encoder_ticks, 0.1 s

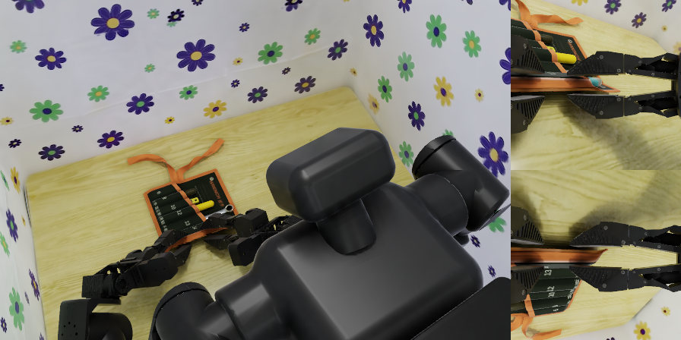R joints -7 -29 67 -131 49 57 30, 355 64 40, 63 48 -61, 73 -10 67, 26. L joints 13 28 5 -108 -26 -30 -62, 364 131 40, 39 -74 -54, -73 11 -67, 26. Camera -203 281 1108, 50 -31 -81, -53 -85 0
1963,1716,2813,559,2609,2697,2386,26,2197,2363,2110,816,1755,1709,1348,26

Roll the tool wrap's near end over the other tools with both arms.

1941,1728,2787,523,2584,2740,2465,12,2178,2364,2105,768,1787,1808,1267,12
